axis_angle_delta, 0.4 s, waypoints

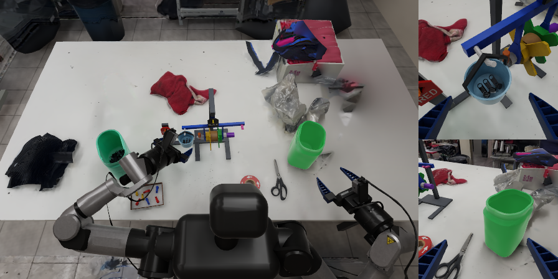R 244 -418 245, 90 35 -28, 37 -93 2, 102. L 422 172 191, 69 -47 -55, -56 -83 1, 102. Camera -125 43 1157, 51 0 -86, -1 -100 -1

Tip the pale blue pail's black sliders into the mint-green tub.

left position: 3.4 -2.1 -2.7; rotation: 0.34 -0.55 -0.77 0.8
